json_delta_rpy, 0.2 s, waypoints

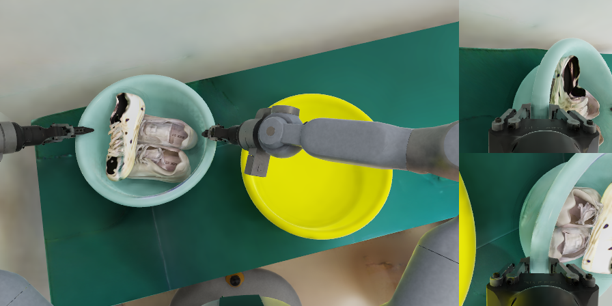R 517 43 134, 33 54 -78, 4 81 58, 28. L 550 369 137, 29 -67 -68, -12 -73 67, 28. Camera 162 13 1085, 30 -2 -95, -7 -100 0

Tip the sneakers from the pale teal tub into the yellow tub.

{"right": {"position": {"x": 6.4, "y": -10.9, "z": 26.2}, "rotation": {"roll": 0.1, "pitch": 0.0, "yaw": 0.0}, "grip": 0.00}, "left": {"position": {"x": -4.4, "y": -11.8, "z": 24.6}, "rotation": {"roll": -0.2, "pitch": 0.1, "yaw": -0.2}, "grip": 0.00}}
